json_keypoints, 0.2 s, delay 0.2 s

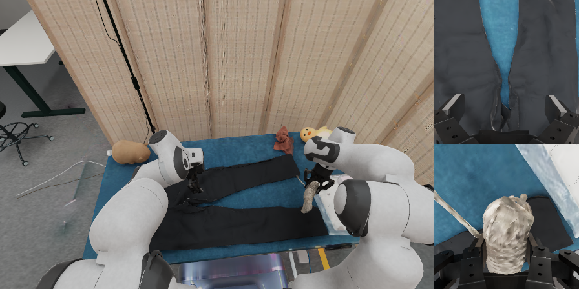R 452 -364 144, -27 19 -94, -51 -86 -2, 38. L 437 160 260, 2 -34 -94, -100 -7 0, 85. Camera -40 70 1098, 63 1 -78, -1 -100 -3
{"right": {"points": [484.6, -386.9, 257.2, 466.3, -339.4, 144.7, 436.9, -389.2, 143.3]}, "left": {"points": [434.6, 201.2, 372.6, 384.7, 157.0, 259.9, 489.3, 163.8, 259.7]}}

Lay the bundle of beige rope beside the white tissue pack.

{"right": {"points": [498.7, -450.4, 245.9, 462.3, -427.4, 133.5, 455.9, -446.4, 133.4]}, "left": {"points": [434.6, 201.2, 372.6, 384.6, 157.0, 259.9, 489.4, 163.8, 259.7]}}
